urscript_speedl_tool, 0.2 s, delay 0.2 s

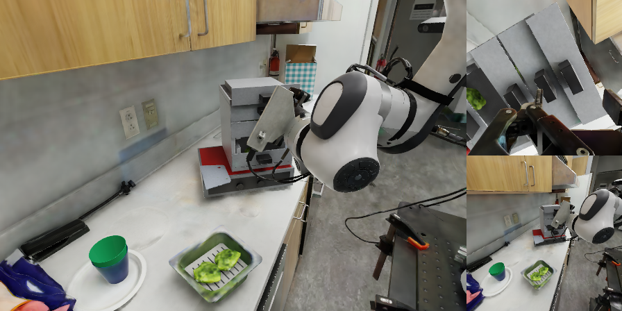R 110 196 635, -20 0 98, 47 -88 9, 68. Camera 545, -1 47 88, 100 3 0

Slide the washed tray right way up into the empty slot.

speedl(in_tool([0.001, 0.012, 0.032, 0.00, 0.01, -0.11]), a=5)
rq_move(58)
